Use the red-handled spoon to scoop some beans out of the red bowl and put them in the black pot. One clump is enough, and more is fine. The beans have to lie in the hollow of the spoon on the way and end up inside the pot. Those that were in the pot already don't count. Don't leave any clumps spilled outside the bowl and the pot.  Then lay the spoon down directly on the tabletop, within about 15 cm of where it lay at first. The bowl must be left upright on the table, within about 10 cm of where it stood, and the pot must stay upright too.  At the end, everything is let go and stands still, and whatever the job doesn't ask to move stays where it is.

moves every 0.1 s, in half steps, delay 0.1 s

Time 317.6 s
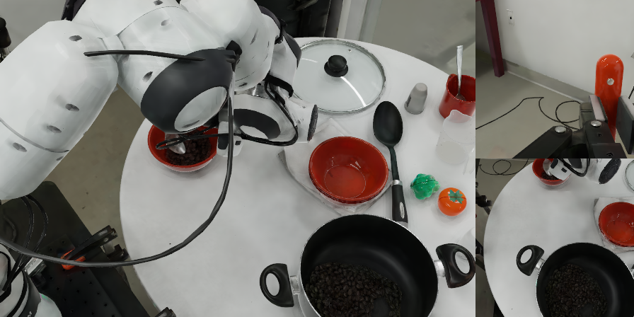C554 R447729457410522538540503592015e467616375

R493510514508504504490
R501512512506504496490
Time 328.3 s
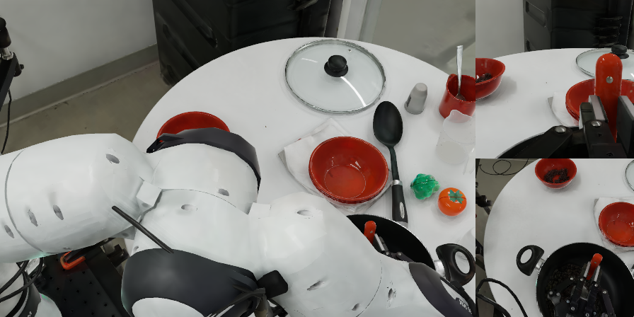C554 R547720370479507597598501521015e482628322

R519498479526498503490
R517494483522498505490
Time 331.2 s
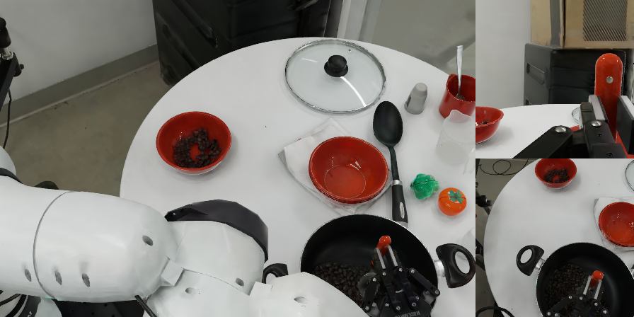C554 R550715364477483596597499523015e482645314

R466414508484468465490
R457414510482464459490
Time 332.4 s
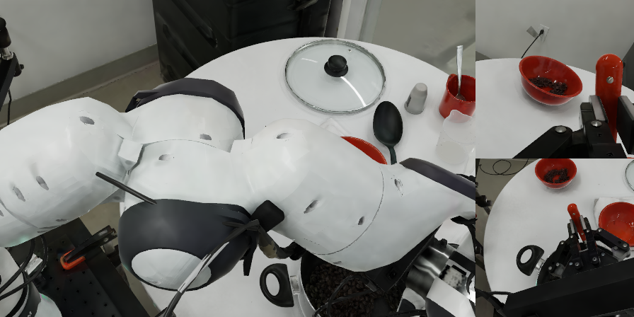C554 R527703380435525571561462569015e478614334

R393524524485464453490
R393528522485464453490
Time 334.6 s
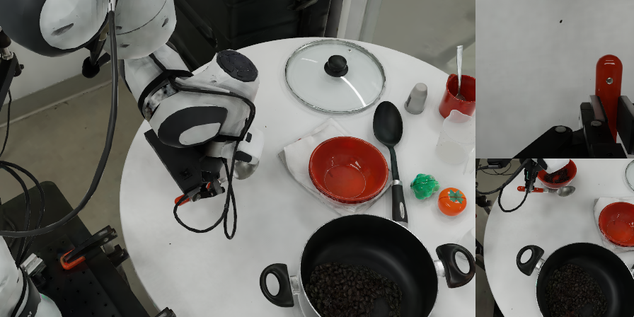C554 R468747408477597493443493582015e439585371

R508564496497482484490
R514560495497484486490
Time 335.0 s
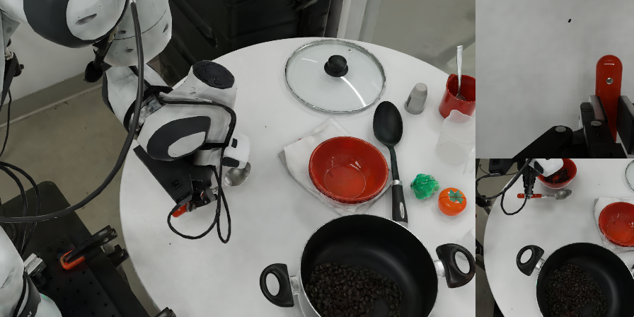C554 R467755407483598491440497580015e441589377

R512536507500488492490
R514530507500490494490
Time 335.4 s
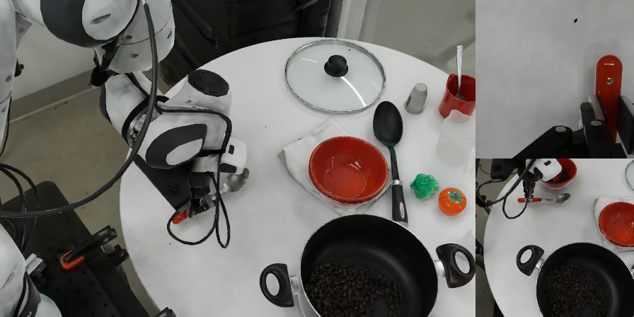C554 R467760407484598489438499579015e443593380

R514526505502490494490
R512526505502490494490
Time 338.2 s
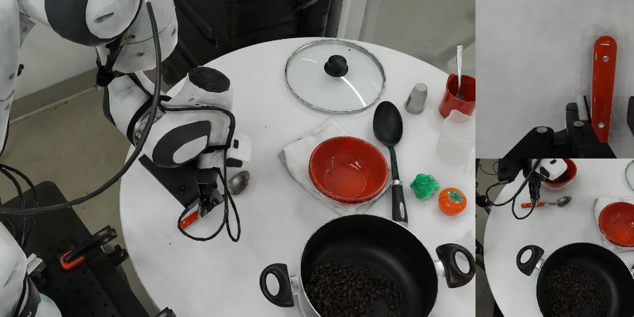C554 R472759410489599490434500575037e442593381

R483350487498502502511
R477374483500502502513
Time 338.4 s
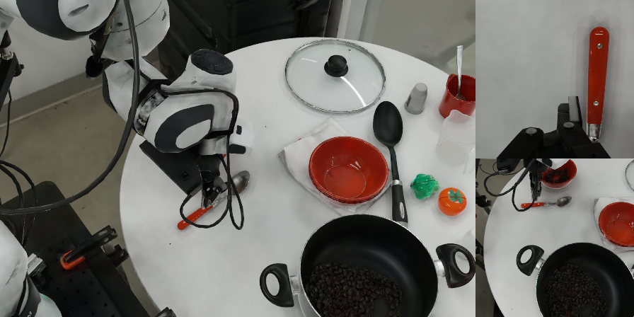C554 R473747411489599489434501575052e436585375

R477402481500502502505
R477438479
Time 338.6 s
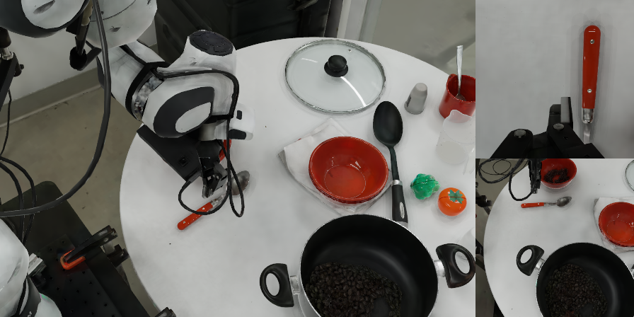C554 R473739411489599490434500575056e432581370

R479466479
R481482483
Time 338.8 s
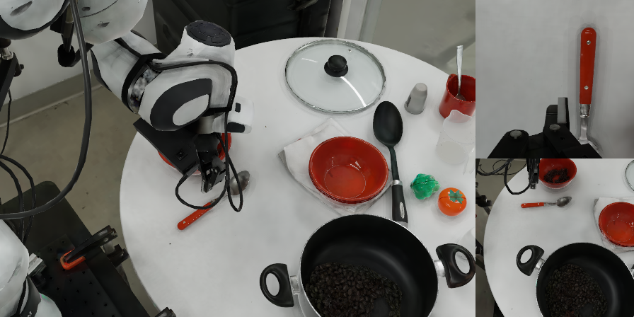C554 R472736411489599490434500575057e430579368

R483490485
R485490487
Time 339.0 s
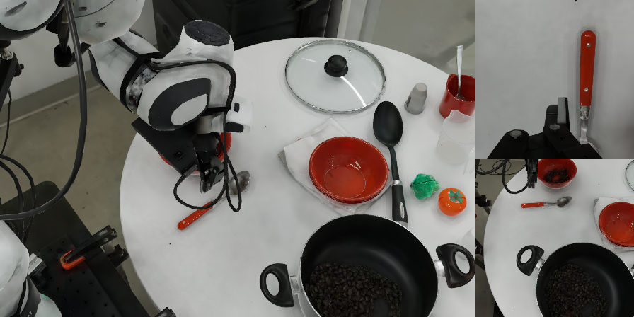C554 R472736410489599490434500576057e430578367

R487488489
R489488491
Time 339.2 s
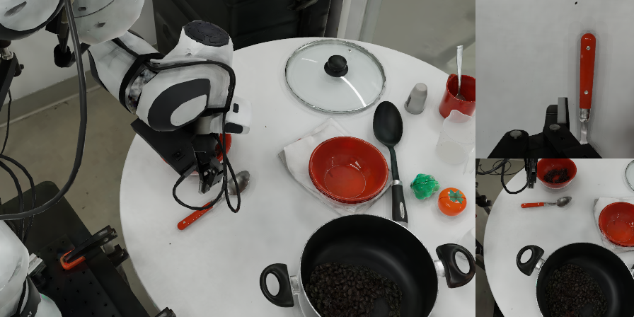C554 R471736410489599490435500576057e430578367

R492488494
R496492496
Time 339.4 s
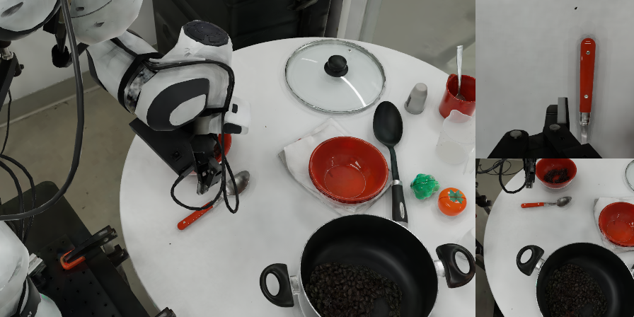C554 R470735409488599489435500576057e429578366

R498496498
hold
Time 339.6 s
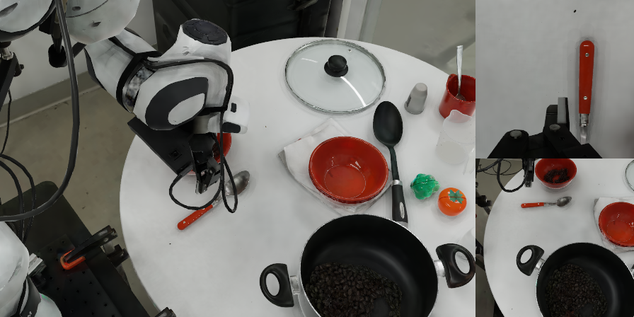C554 R470734409488599489435500576057e429577366

hold
hold
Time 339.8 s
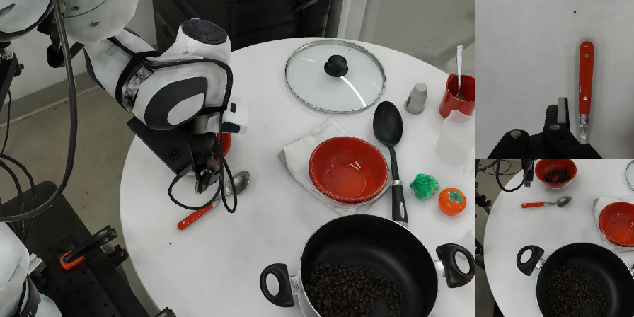C554 R470735408488599489435500576057e429577365

hold
R502504502
R502504502
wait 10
R502500504
hold
hold
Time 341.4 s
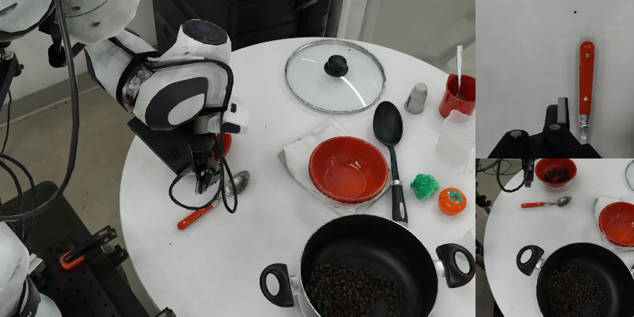C554 R470735409488599489435500576057e429577366

done
